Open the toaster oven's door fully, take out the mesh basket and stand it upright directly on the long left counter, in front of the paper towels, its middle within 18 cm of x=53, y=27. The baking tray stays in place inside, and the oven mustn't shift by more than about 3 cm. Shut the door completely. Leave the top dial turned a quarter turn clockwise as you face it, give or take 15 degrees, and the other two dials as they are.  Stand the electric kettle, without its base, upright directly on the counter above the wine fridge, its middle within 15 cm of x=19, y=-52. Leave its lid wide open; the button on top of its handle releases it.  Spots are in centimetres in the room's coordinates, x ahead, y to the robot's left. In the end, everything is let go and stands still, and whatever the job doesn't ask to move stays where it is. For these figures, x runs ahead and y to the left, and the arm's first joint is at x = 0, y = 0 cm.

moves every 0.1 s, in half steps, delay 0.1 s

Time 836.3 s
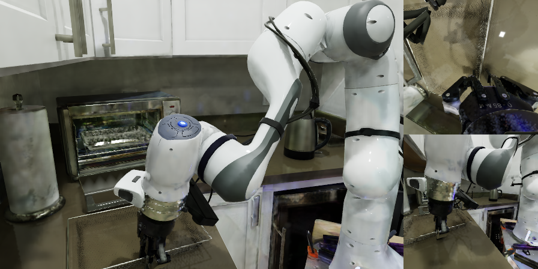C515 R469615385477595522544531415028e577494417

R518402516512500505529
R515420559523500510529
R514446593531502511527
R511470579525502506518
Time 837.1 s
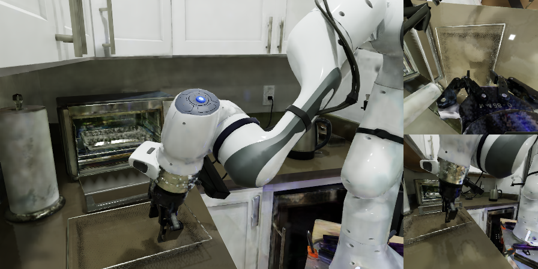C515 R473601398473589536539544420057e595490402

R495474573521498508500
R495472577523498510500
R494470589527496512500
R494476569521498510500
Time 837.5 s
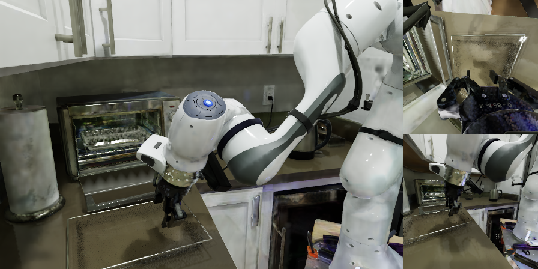C515 R474599410470584545537554424057e599490399

R496476569521498510500
R495474573523500510500
R494472587527500512500
R494478567521500510500
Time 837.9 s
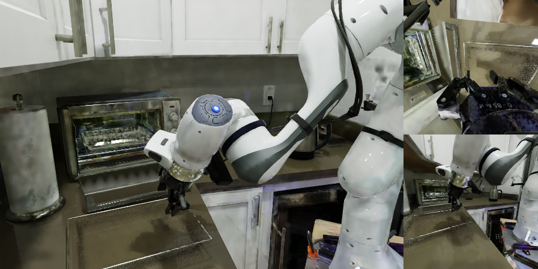C515 R475596422468578554536563430057e601491396

R494478567521500510500
R494476571523500512500
R493472583525500512500
R492478563521500510500
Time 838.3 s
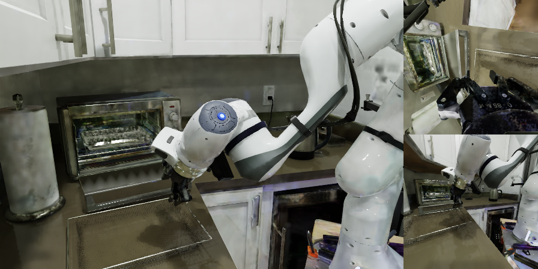C515 R476594433466571562532571437057e603492393

R492482565519500510500
R490484569521500510500
R489484573521500510500
R487494575519500508500
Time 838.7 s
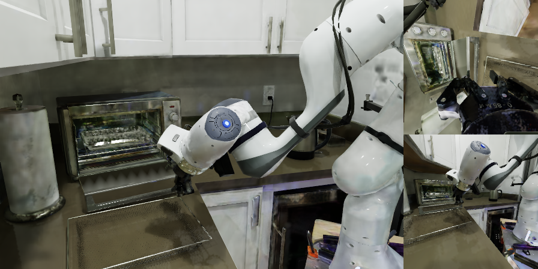C515 R477592445464563569529578444057e602493390

R484502570515498509500
R483506560513498507500
R482506540509498505500
R478508528504498504500
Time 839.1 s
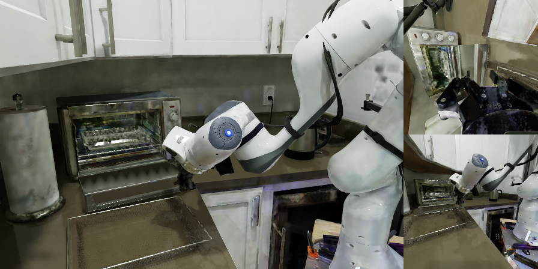C515 R478593457463557574526582450057e598494388

R476508518502496504500
R473508514500496504500
R471510513498496504500
R471510511
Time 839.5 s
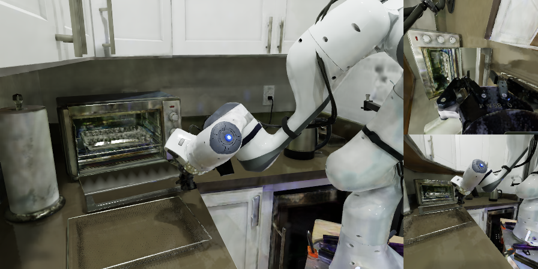C515 R479594462463555575526583452057e596494388

R469510509498496504500
R468510507496496504500
R466508507496496504500
R464504503496496504500
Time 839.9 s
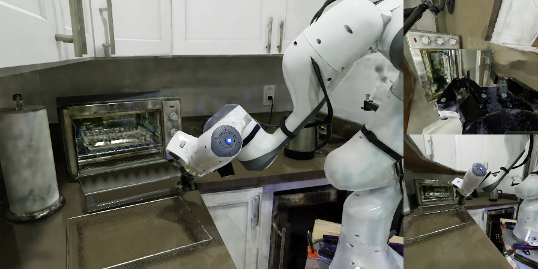C515 R480596464464555575526584452057e594494389

R462500497496496504500
R461496493496496504500
R459492490497496506500
R461490491497496506500
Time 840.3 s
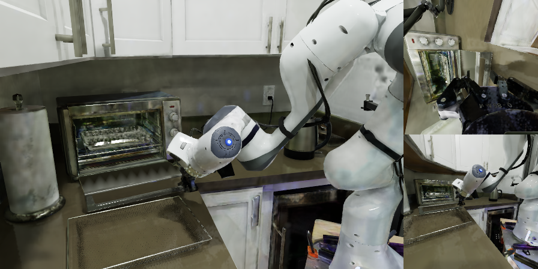C515 R480598466464555575527583452057e592494390

R461490491497496506500
R467492493496496504500
R478498496
R488500499
